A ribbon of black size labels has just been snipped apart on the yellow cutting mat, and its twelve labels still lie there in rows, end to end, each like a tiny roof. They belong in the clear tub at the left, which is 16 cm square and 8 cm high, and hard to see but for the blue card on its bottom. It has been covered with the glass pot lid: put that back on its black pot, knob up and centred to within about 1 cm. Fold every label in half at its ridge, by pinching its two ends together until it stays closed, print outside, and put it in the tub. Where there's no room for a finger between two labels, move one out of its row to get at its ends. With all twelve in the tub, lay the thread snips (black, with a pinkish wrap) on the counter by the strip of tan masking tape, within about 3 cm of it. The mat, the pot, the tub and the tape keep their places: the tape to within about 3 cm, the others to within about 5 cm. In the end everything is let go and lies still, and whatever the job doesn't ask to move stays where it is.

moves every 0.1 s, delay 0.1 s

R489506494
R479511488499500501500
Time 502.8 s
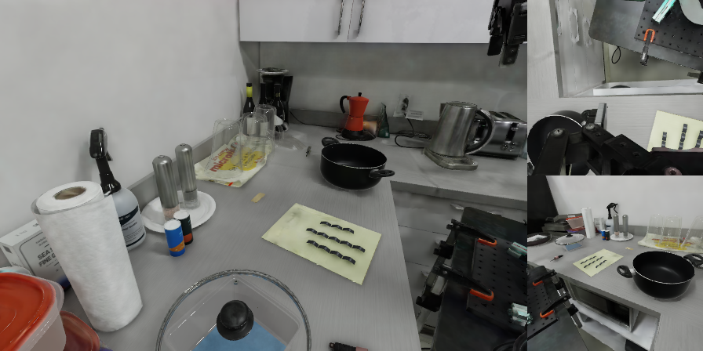C528 R617511392527596509462519410087e690454311

R467517482499499502500
R459521478
R456523477499500503500
R456523476499501503500
R456523476498501503500
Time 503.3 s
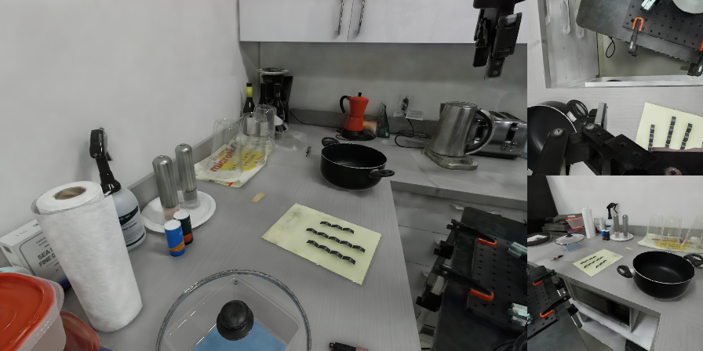C528 R605517385524597509463517409087e688452313

R456522476498501503500
R456522476498501503500
R456522476499501503500
R456523476499501503500
R456523475498501502500
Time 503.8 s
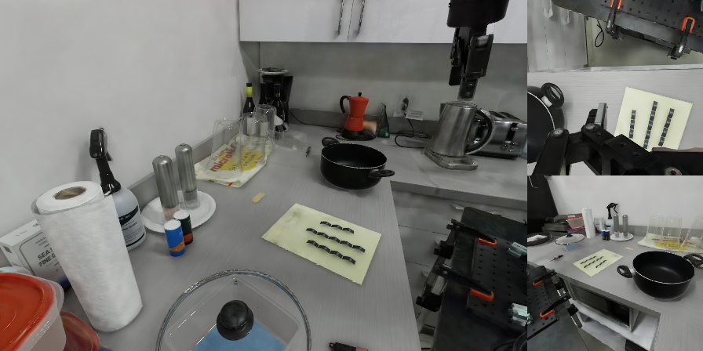C528 R590525377521597508464515408087e682449317

R456523475498501502500
R456522475498501502500
R455521475498501503500
R454520475498501503500
R454519475497501503500
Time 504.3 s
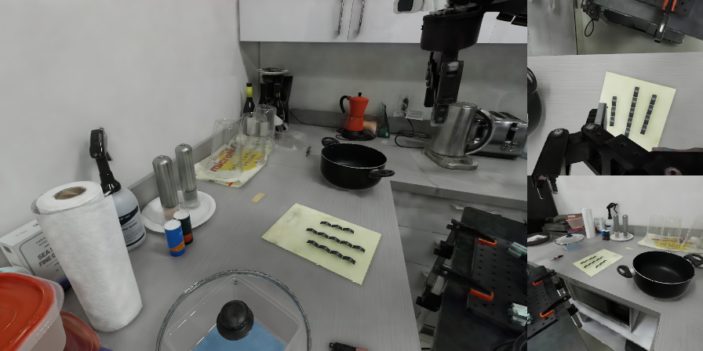C528 R576534369518598508464514408087e674445322

R453519475497501502500
R453519475497501502500
R452520474497501502500
R452520474497501502500
R452520473497501502500
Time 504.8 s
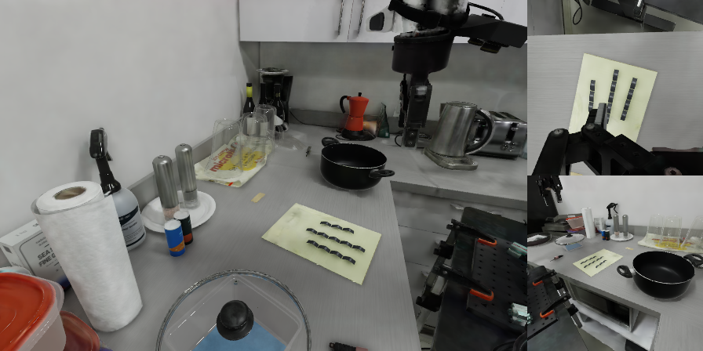C528 R561541361515599507465512407087e663442327

R452520473497501502500
R452520473497501502500
R452520473497501502500
R452520474497501502500
R452521475498501502500
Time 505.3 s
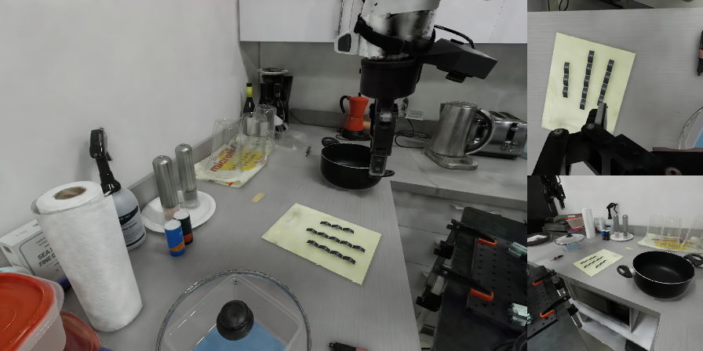C528 R547549352512599505466508406087e650441333

R452521476
R452521477499501502500
R451521478
R451522478499500502500
R451522478
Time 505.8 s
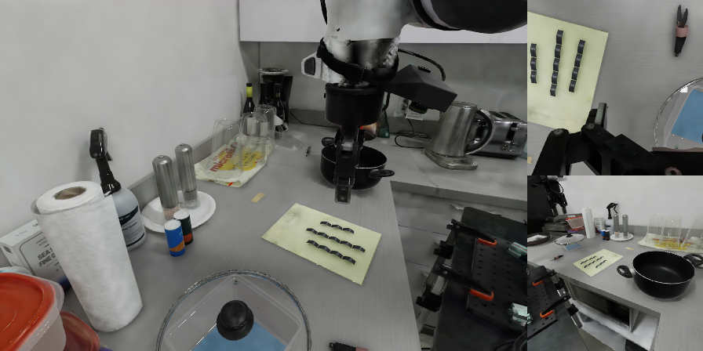C528 R532557344509600502466505406087e636443339

R451522478500500502500
R451522478500500502500
R451522477
R451522477500500502500
R450522477499500503500
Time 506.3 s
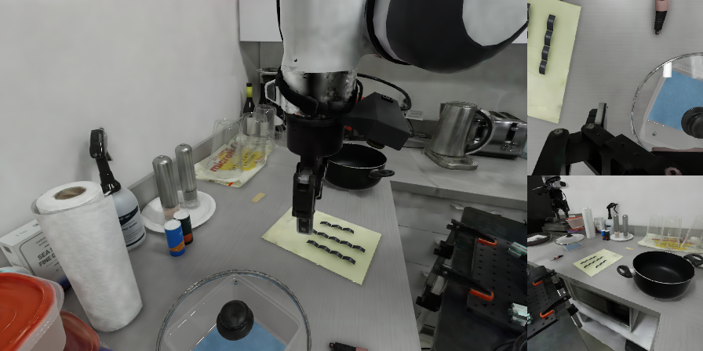C528 R518565335506600502467504406087e621448345

R450523477
R450523478500500503500
R450523478
R452522480500501502500
R462517486
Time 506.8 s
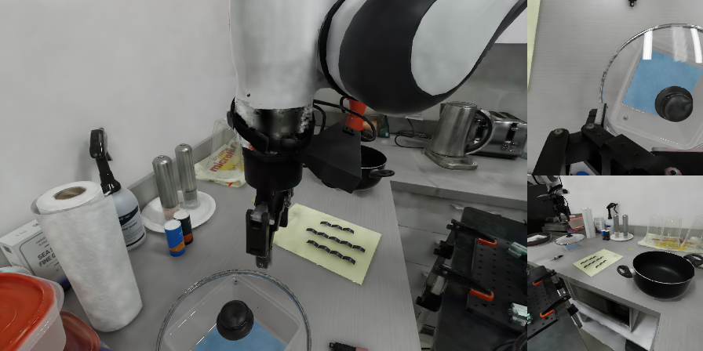C528 R502573326503600500468501405087e607456348

R466514489501501502500
R469511492
R472509493
R475508493501501502500
R478507495
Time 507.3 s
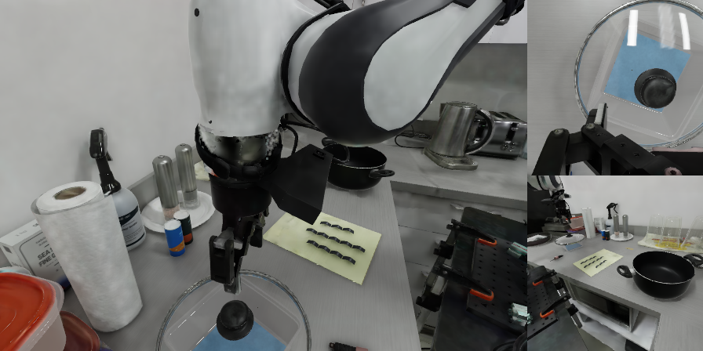C528 R494577322502600498468499405087e599462348

R481506497
R482505498
R484505498
R485505498503501501500
R486504498503501501500
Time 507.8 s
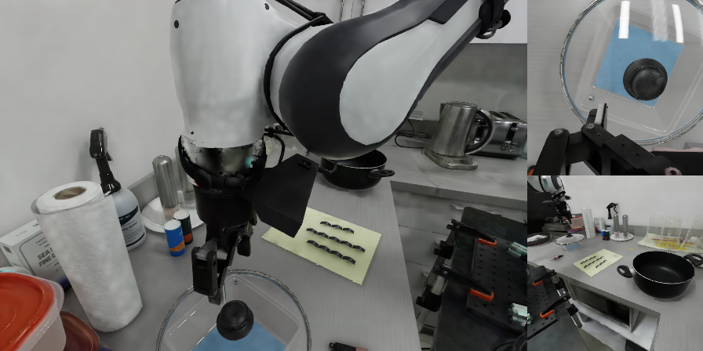C528 R490579320501600498468498405087e596465348

R488503500
R490501501
R492500503
R494500503
R495500503
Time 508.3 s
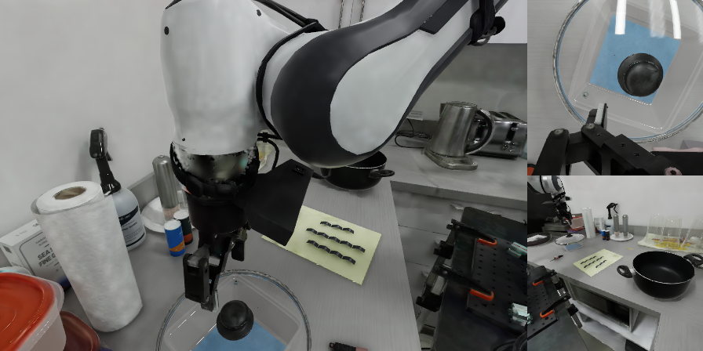C528 R489580319501600498468498405087e595466347

R495500503
R496500502
R497500501
R499500501
hold
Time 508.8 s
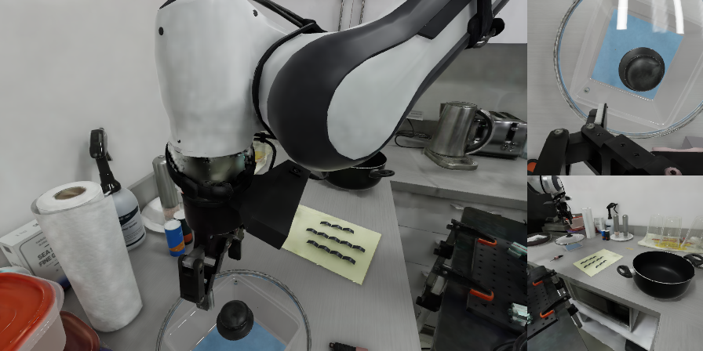C528 R487580320500600500468500405087e594467347

hold
hold
hold
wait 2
R505506499500499500493
R508513498500499500493
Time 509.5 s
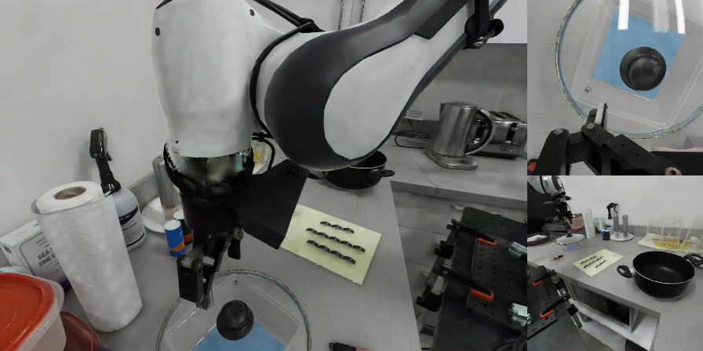C528 R487580320501600500468501405083e593467347

R511524497500499500486
R513531496499500501492
R511532495499500502494
R508524497
R505519498
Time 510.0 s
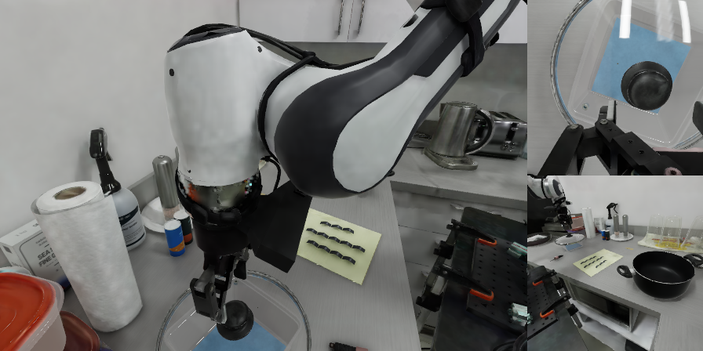C528 R491589319502600500468501405072e592469347

R502515499
R501514499
R500513499
R500513498
R500512498
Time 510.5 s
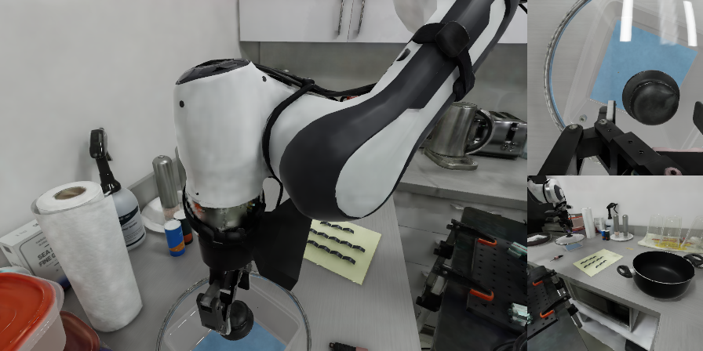C528 R491594319502600500468501405072e591471347

R500512498
R500511498
R500508499
R500505499
R500503499
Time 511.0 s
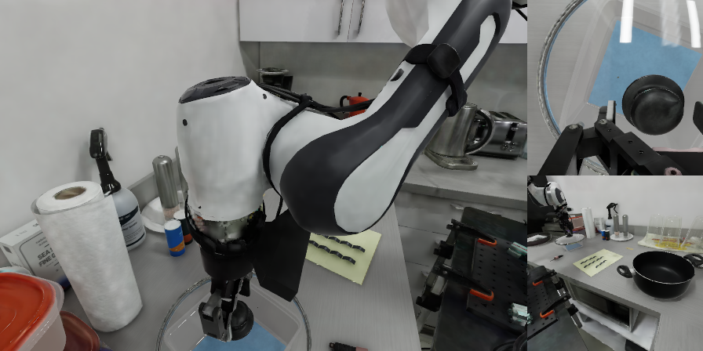C528 R492598319502600500468501405072e589472347

hold
hold
hold
hold
R501498501
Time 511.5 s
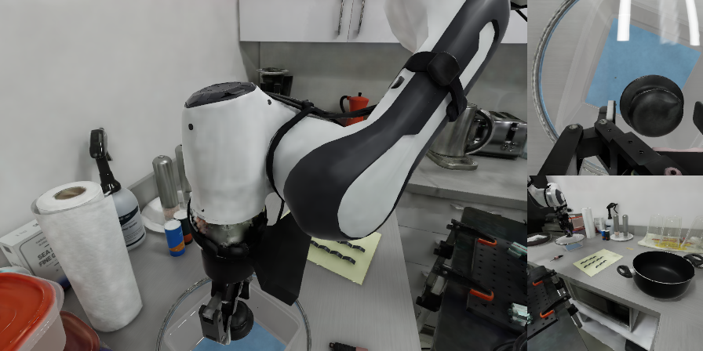C528 R491599318500600500468500405072e589472347

R501497501
R501497501
R501497501
R501497501
R501497501
R501498501
R502499500
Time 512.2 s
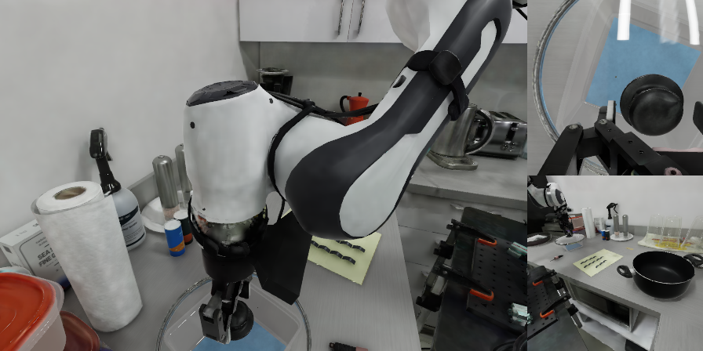C528 R491598319500600500468500405072e590472347

hold
hold
hold
hold
hold
R500500500500500499460
